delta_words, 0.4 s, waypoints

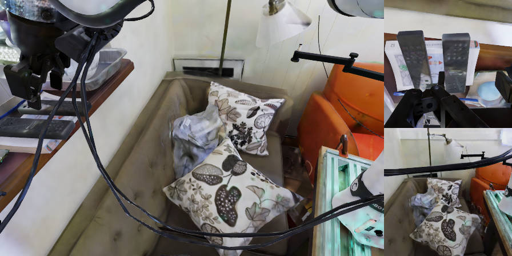R -294 243 357, -37 93 2, -11 -2 -99, 68. Camera 989, 0 68 73, 100 0 0

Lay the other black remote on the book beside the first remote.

R right 22 up 4 near 1 tipaway 1 ccw 1 open 1
